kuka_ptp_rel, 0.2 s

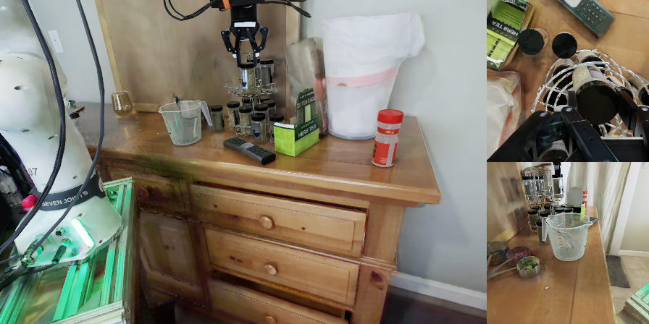R joints 5 -3 19 -118 1 115 -33, 491 213 239, -2 0 -100, -84 55 2, 44. Camera 214 -599 346, 25 86 -45, 94 -32 -9

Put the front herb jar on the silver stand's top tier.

PTP_REL {A1 -0.01, A2 -0.09, A3 -0.02, A4 -0.17, A5 0.04, A6 0.11, A7 -0.05}
GRIP(4.7)
